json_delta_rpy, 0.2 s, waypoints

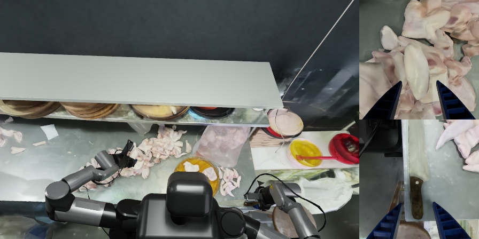R 137 -438 76, 1 18 -98, 100 1 1, 45. L 369 301 88, 44 -23 -86, -39 -92 5, 52. Camera -97 18 1280, 55 -1 -84, 2 -100 2

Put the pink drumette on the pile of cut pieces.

{"right": {"position": {"x": 0.4, "y": -0.5, "z": 0.2}, "rotation": {"roll": -0.1, "pitch": 0.0, "yaw": 0.1}, "grip": 0.45}, "left": {"position": {"x": -11.0, "y": -0.8, "z": 33.2}, "rotation": {"roll": 0.2, "pitch": -0.4, "yaw": -0.3}, "grip": 0.51}}
